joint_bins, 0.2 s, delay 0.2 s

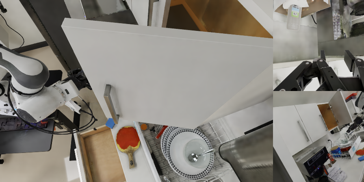R joints -28 -13 1 -134 72 109 -115, 534 -37 423, 52 74 -42, -80 60 5, 40. Camera 706 -511 1120, 4 45 -89, 100 -8 0

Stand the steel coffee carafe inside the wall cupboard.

159 160 133 133 138 136 109 114
